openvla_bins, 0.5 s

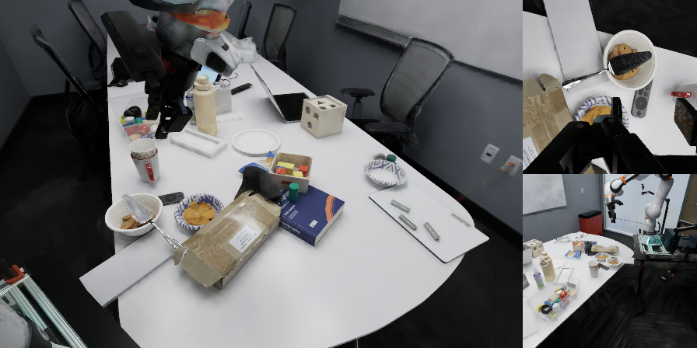R -202 -95 537, -48 62 62, -51 -77 38, 49. Camera 639, 3 -79 -61

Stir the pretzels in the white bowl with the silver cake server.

112 170 164 104 159 188 139
